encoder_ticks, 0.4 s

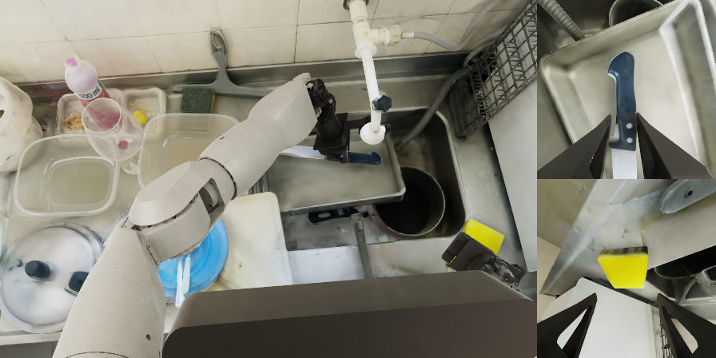R joints 45 -17 -13 133 110 39 64, 253 -404 82, 35 -37 -86, 66 75 -6, 89. L joints 49 1 -76 -41 5 11 70, 539 -178 -31, -38 -45 -81, -91 34 23, 36. Camera 155 38 1012, 30 -2 -95, -7 -100 0
2560,1857,1900,3562,3305,2497,2775,89,2604,2064,1179,1577,2100,2169,2843,36

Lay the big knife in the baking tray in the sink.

2560,1857,1900,3562,3305,2497,2775,89,2575,2072,1205,1510,2099,2340,2715,0
